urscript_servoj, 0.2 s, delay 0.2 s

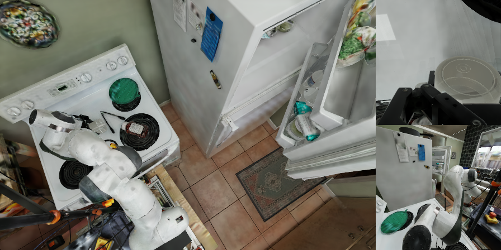R joints 82 37 26 -86 -38 105 129, 666 56 29, -7 -37 -93, 99 -17 -1, 78. Camera 50 -181 1073, 28 -20 -94, -59 -81 0
servoj([1.4262, 0.6436, 0.4604, -1.4934, -0.6719, 1.8252, 2.2524])
rq_move(29)

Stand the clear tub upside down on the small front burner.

servoj([1.2501, 0.5046, 0.5875, -1.5726, -0.4441, 1.8879, 2.0764])
rq_move(144)
